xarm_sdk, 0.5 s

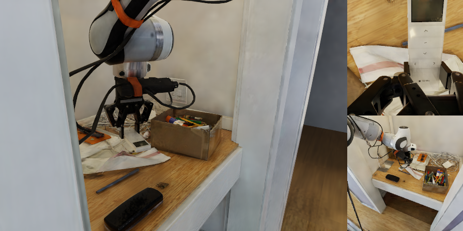R 702 15 140, 7 2 -100, 32 95 4, 43. Camera 202 413 413, 60 -72 -33, -77 -64 0
arm.set_servo_cartesian([702.0, 14.7, 139.7, 177.7, 3.6, 161.2])
arm.set_gripper_position(421)

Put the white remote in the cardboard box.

arm.set_servo_cartesian([708.6, -49.8, 170.3, 178.5, 3.3, 165.2])
arm.set_gripper_position(36)
